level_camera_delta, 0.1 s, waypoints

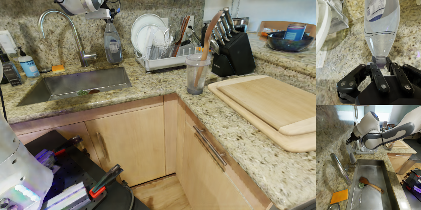R -316 75 1133, 6 64 76, -100 0 8, 30. Camera 348, -2 54 84, 100 4 0

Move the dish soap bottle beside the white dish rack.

R504499509504498499470
